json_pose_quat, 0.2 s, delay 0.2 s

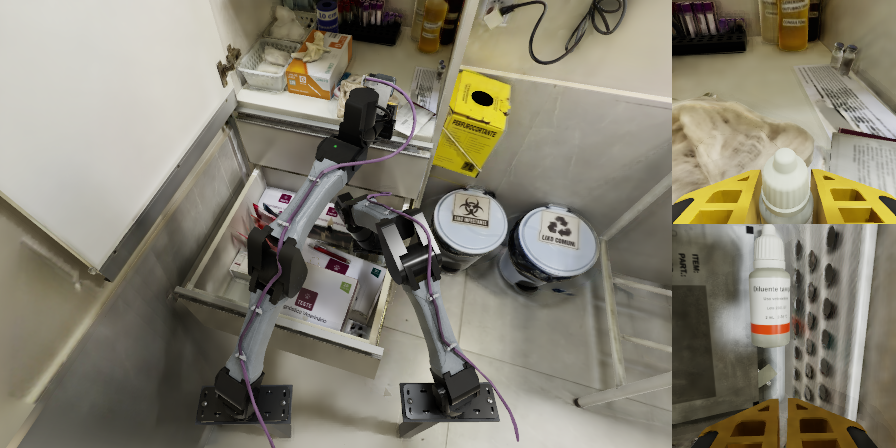R 426 -108 -369, 8 -40 -91, -29 -89 36, 0. L 591 -102 37, 89 -42 -18, -42 -91 0, 21. Camera -128 9 590, 56 1 -83, -1 -100 -2
{"right": {"position": [0.426, -0.108, -0.369], "rotation": [0.195, 0.969, -0.133, 0.069], "gripper": 0.000}, "left": {"position": [0.591, -0.102, 0.037], "rotation": [0.138, 0.748, -0.167, 0.627], "gripper": 0.021}}

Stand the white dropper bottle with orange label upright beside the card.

{"right": {"position": [0.426, -0.109, -0.369], "rotation": [0.196, 0.969, -0.134, 0.069]}, "left": {"position": [0.591, -0.105, 0.035], "rotation": [0.145, 0.748, -0.173, 0.624], "gripper": 0.000}}
